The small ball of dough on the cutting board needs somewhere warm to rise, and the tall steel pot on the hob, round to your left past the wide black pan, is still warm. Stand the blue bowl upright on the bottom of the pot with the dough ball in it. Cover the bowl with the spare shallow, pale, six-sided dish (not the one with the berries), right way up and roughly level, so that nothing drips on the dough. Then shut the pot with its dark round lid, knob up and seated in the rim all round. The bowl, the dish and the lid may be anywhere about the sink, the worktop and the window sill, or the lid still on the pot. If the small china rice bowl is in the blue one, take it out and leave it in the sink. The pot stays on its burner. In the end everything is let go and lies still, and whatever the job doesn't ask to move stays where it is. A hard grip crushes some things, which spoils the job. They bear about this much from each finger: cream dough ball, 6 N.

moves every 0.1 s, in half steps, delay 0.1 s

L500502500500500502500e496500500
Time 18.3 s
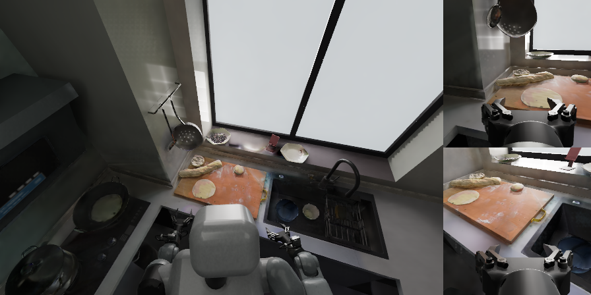C548 R571791351473559576595504531090e592720204 L435787377510526596599499490089e420766217

L500506502499502508500e485500506
L501514506498506518500e467500512
L501522510499510528500e450498520
L497526512500512536500e435494527
L494528515499514544500e421490533
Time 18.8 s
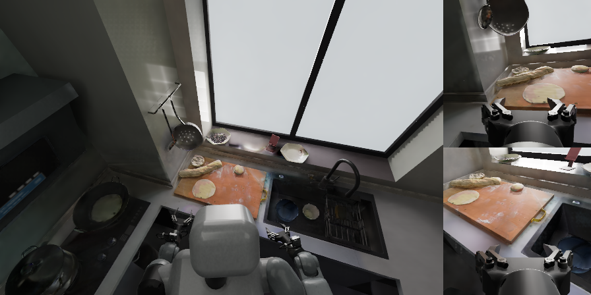C548 R571791351473559576595504531090e592720204 L435790378510528595598515485089e412765220

L490526517502516552500e412484542
L484524520505520560500e403476549
L476524521507522568500e395464556
L468514524512522573500e392452562
L464506524515526579500e391438568
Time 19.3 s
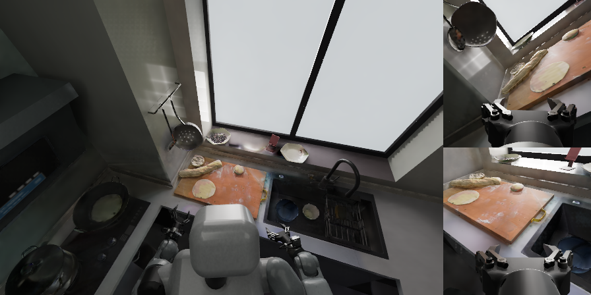C548 R571791351473559576595504531090e592720204 L430795383510529595573563473089e389758231

L462496522519530584500e393424574
L460486520524532586500e398410578
L464482516526536588500e408396579
L463476510528542589500e418382579
L464476500530546589500e430368576
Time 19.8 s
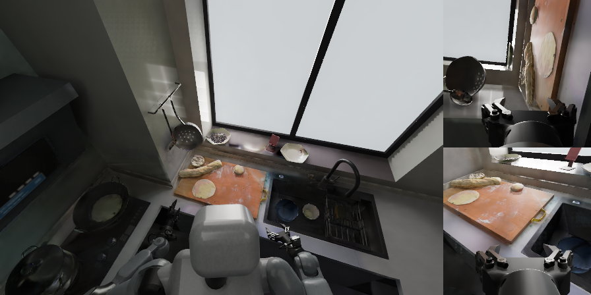C548 R571791351473559576595504531090e592720204 L421790388520518596498598482089e363736250

L460478488528550589500e446358572
L457486473524552590500e463352564
L447490460522556586500e478346557
L436498445515558583500e495344549
L412502433509556583500e511344541
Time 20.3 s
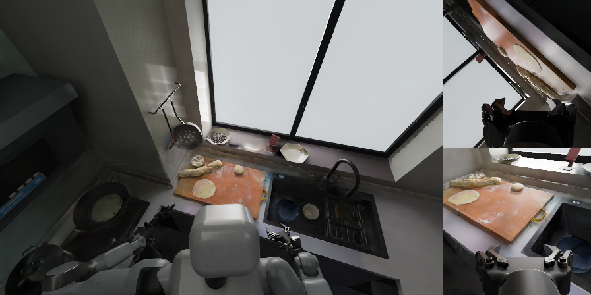C548 R571791351473559576595504531090e592720204 L412785381551524583429566524089e353699267

L399502421501556580500e526348531
L379498409494552575500e539356522
L361488403490548572500e548366515
L350478396485544566500e555376508
L348462396480536560500e561390501
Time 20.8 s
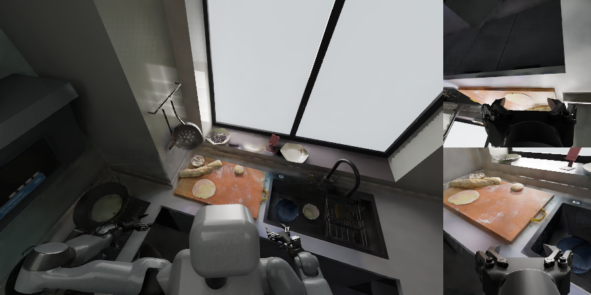C548 R571791351473559576595504531090e592720204 L384784358556565552424514563089e361662273

L350450398478530557500e564402497
L360440401479524551500e562414493
L373436407481518542500e557430492
L392438415480514534500e551444492
L416444431483510528500e542458493
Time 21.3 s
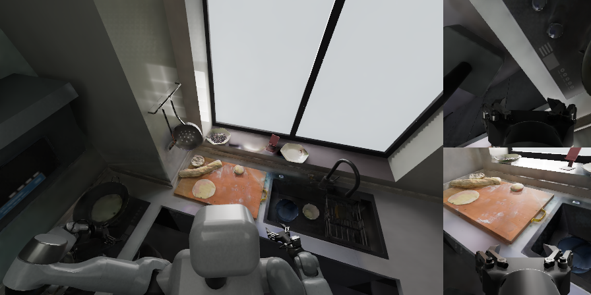C548 R571791351473559576595504531090e592720204 L350771332530592526439497579089e375640273

L440454450488506521500e531468493
L466472469493504511500e519482494
L487490489e506494497
L496498496
hold
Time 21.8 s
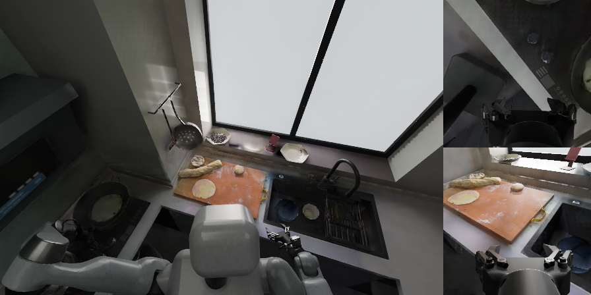C548 R571791351473559576595504531090e592720204 L339764323519597518443496582089e381634273

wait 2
L453504477495500513500e502500514
L338500421478500541500e504500552
L221466358458504571500e505508596
L302460401469502552500e505506568
L300416403466510554500e506512574
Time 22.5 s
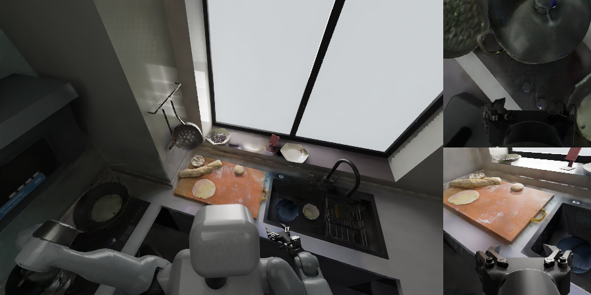C548 R571791351473559576595504531090e592720204 L305761306489599501447494584089e382635283

L275378398454522561500e506524590
L314374420459518551500e504522576
L423436476482508522500e504510534
L483486496496502504500
hold
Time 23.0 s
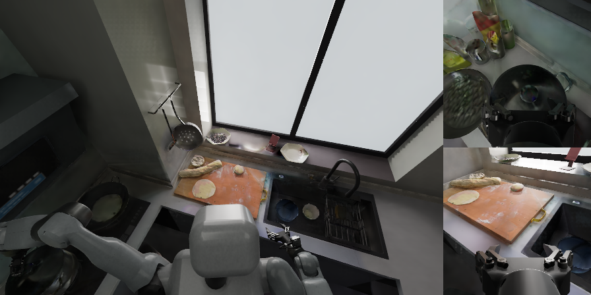C548 R571791351473559576595504531090e593720204 L269741289455587480458499591089e383638297

hold
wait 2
R521506510495488490460
R540512520492476479460
R556510530491470473460
R554510530491468475475
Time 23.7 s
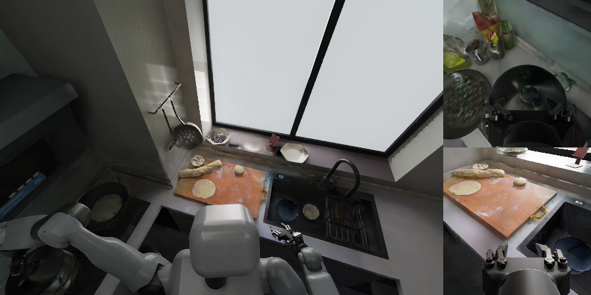C548 R575793353470565570591498540055e600718210 L269741289455587480458499591089e382638297

R556512530491468473487e585458579
R556514530491468473495e579454582
R549514529489468473500
R553514528489470475500
R552512531489468475500
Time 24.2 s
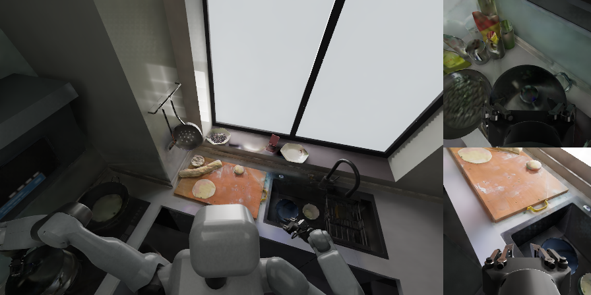C548 R588796359469577555575484564037e618710228 L269741289455587480458499591089e382638297

R554512530491470475500
R552512531491470475500
R551514529489470475500
R550518531489470475500
R550522533491468475500
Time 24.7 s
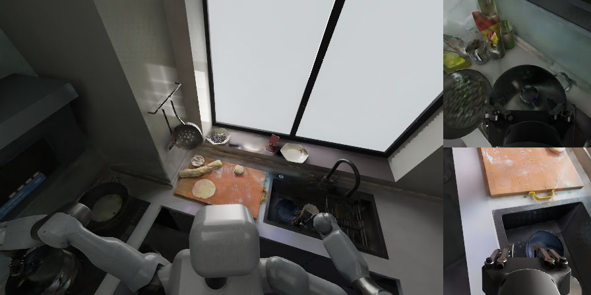C548 R602800365474588540550477583037e628705246 L269741289455587480458499591089e382638297

R546536531491468475500
R545548529489470475500
R535560524489474477500
R529566523490476481500
R520562516490480485500
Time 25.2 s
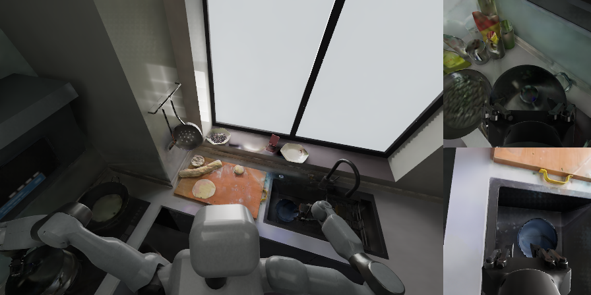C548 R613810372485595528522476595037e632702265 L269741289455587480458499591089e382638297

R518564516492484485500
R514570515494482487500
R511572511493482487500
R511554505493488491500
R505544506495490494500
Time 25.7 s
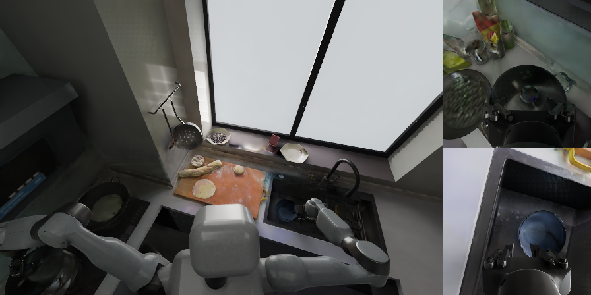C548 R617826376493598521505480598037e633702282 L269741289455587480458499591089e382638297

R507542505497492494500
R504540504497494494500
R502532502497494494500
R502526502498496496500
R502522502498496496500
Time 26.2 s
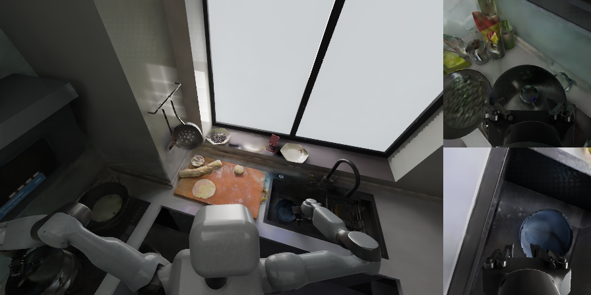C548 R618834378497598519499481598037e632702290 L269741289455587480458499591089e382638297

R502518500
R502516500
R502516500498498498500
R502516500498496498500
R500514502
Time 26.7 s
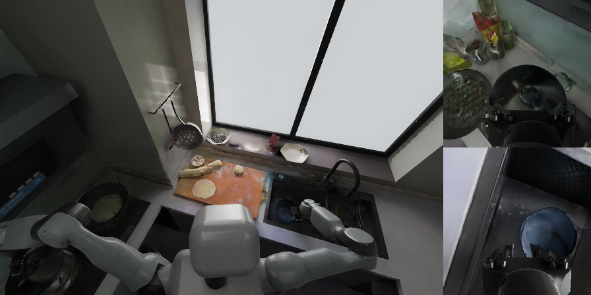C548 R619838378498598518497482598037e631703294 L269741289455587480458499591089e382638297

R502508500
R502504498
hold
hold
R504524504 L490528501500500500489
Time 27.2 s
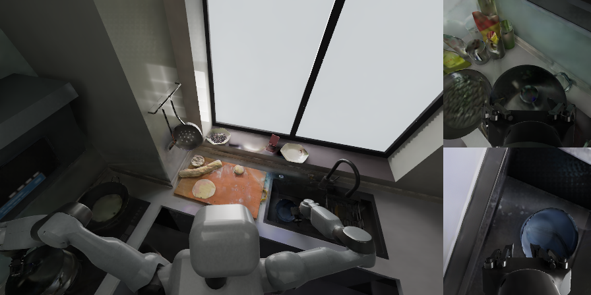C548 R619839379498598517496483598037e630704296 L269741289455587480458499591089e382639297

R507548509 L480556502500500500489
R507552505 L482564504500500500492
R504544504 L482548504e469524477
R502538504 L480538504e470520469
R502526502 L489526507
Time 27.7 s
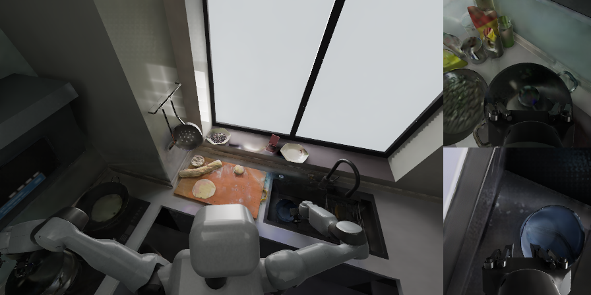C548 R620849381498598518496482598037e628706303 L264752289455587479458500591079e376645296

R500524500 L490518505
R500524504 L488516501
R500524502 L490522499
R500516500 L492512501e488508481
R498514500 L492508503e489504477
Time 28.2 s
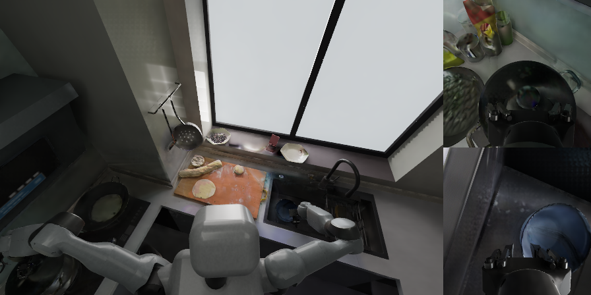C548 R621854382498598517496482598037e627708307 L262758288455587480458499591079e372648293

R498512500 L494510505
R498514500 L494510503
R500514500 L494510501
R500514500 L492510503
R500512500 L494510501
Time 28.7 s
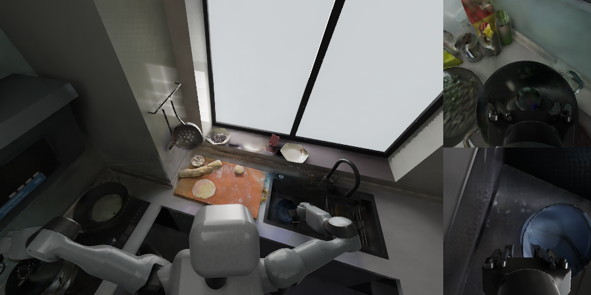C548 R621857382498598517496483598037e626710309 L261760288455587480458499591079e370650290

R500508500 L496506502e495504489
L496502502e497502488
L499500506
L498498504
L500498504
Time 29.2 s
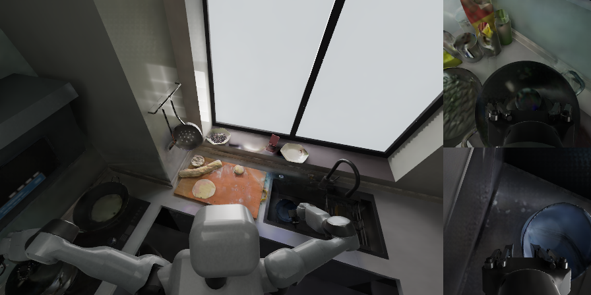C548 R621858382498598517495483598037e625710310 L260762288455587480458499591079e369651289

L500498504
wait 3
R500500500500500498463 L500500500500500500460
R500500500500500498463 L500500500500500500460
R498500500500500500475 L500500500500500500460
R498500500500500500495 L500500500500500500460
L500500500500500500460
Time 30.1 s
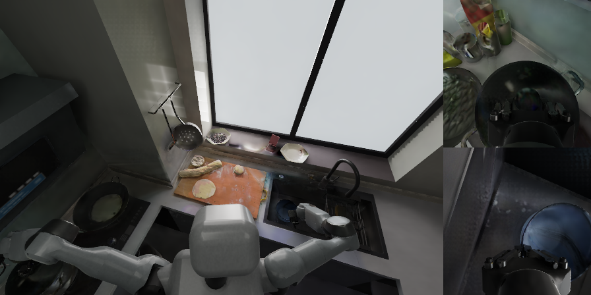C548 R621858382499599517496483598005e625710310 L260761288454587480458499591050e369651289

L500500500500500500460
hold
R500470500 L500482500
R500438500 L500464500
R503418508 L498444500
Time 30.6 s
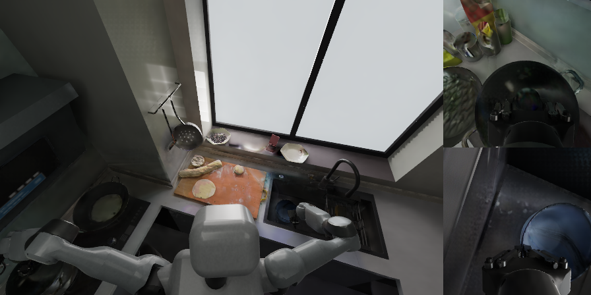C548 R620855381499599516495484599005e626709308 L261760288455587480458499591050e369650288

R503414512 L494436499
R501416510 L492456497
R503418510 L492478497e500494482
R503424510 L496492496e496498482
R503422510 L494494501
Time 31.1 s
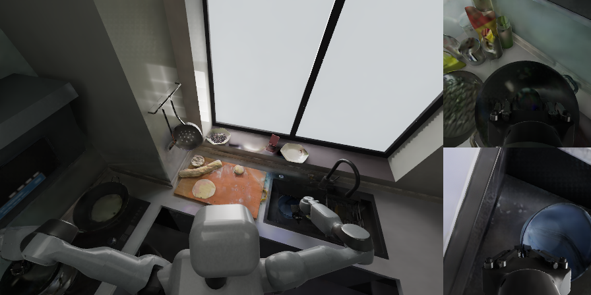C548 R620837381499599516495484599005e630703297 L261752288455587480458500591050e372647287

R501420508 L494494503
R501422510 L494494501
R499422508 L496494500
R497420508 L496496500
R495422509 L498496500
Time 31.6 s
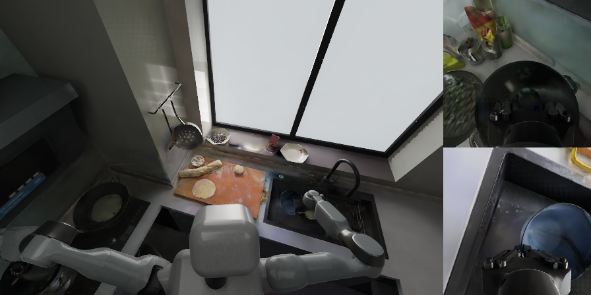C548 R620819381499599515495485599005e632701287 L260752288455587480458499591050e371647286

R487424509
R481426508
R479430510
R489452509 Le497500490
R491462507 Le497500488
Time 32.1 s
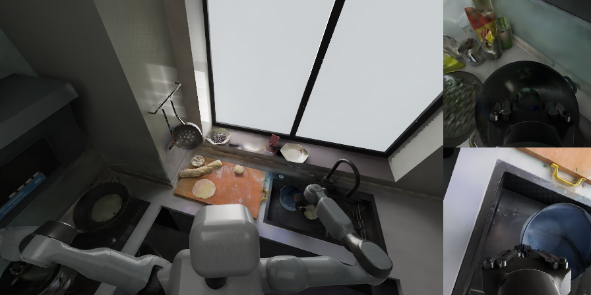C548 R616802381499599516495484599005e633702281 L260751288454587480458499591050e371646286

R488466501
R485466506 L502504498
R489472505
R492476505
R494480505
